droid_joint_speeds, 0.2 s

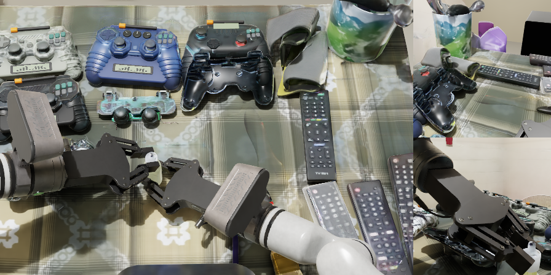R joints 7 109 -128 -91 -102 -18 120, 359 47 27, 53 77 -35, 82 -57 0, 27. L joints -14 -108 83 90 98 76 -118, 360 55 78, 30 -82 -49, -94 -34 0, 18. Camera 12 6 873, 43 -4 -90, -3 -100 3

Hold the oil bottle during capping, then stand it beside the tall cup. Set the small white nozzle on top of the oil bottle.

[0.00, 0.00, 0.00, 0.00, 0.00, 0.00, 0.00, 1.00, 0.00, 0.00, 0.00, 0.01, 0.00, 0.00, -0.01, 1.00]
